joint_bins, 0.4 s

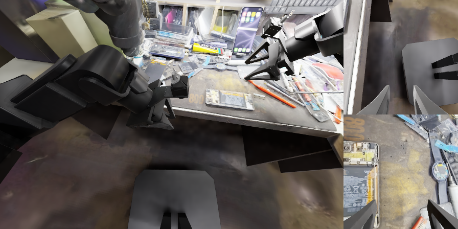R joints -49 54 37 -102 -74 46 74, 529 -216 85, 28 52 -81, 96 -19 21, 60. L joints 50 -37 -57 132 77 -15 -79, 351 31 65, -9 -60 -80, -99 14 0, 28. Torso joints 80. Base. Camera 219 25 324, 51 0 -86, 2 -100 0

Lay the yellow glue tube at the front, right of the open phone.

105 98 146 156 140 126 125 154 128 128 128 128 128 128 128 69 128 128 128 128
